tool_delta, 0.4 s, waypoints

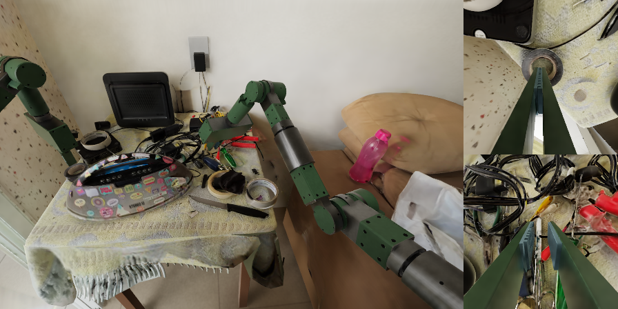R -66 465 612, -43 84 33, 80 18 57, 18. L -500 451 515, -1 100 1, 82 1 -57, 0. Base. Head 0 40. Camera 509, 0 64 77, 100 0 0

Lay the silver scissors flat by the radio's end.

R498498504500499500498 L499500500 B500500500
